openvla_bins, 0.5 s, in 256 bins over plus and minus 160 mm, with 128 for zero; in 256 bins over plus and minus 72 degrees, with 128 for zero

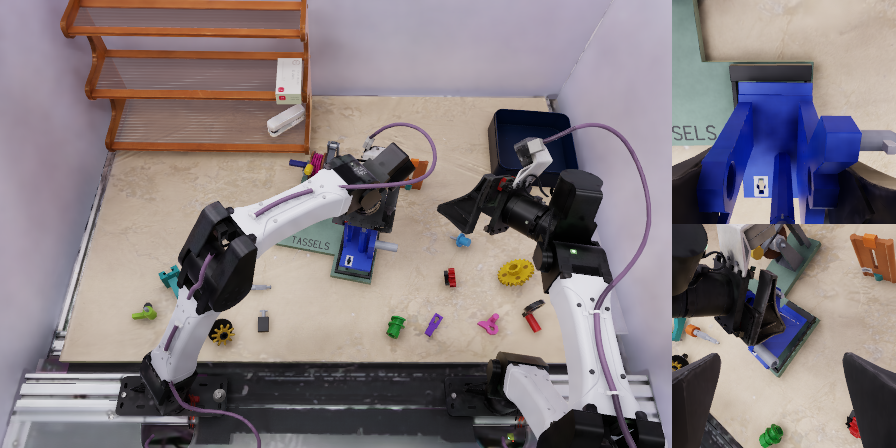R 220 -37 846, -63 -48 61, 74 -13 66, 90. L 56 -4 995, 9 6 99, 98 18 -10, 65. Camera 966, 1 -48 -88

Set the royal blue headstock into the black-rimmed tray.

128 128 128 128 128 128 255 126 131 132 128 127 128 68
